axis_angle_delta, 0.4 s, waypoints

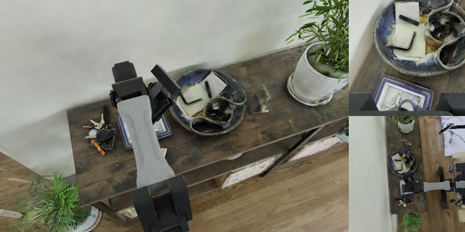R 536 -59 96, 28 -52 -80, -93 -34 -11, 28. Camera 152 3 757, 47 -16 -87, -32 -95 0

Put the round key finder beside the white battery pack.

position: -2.3 2.7 3.9; rotation: 0.09 -0.71 0.69 13.1; gripper: 0.0
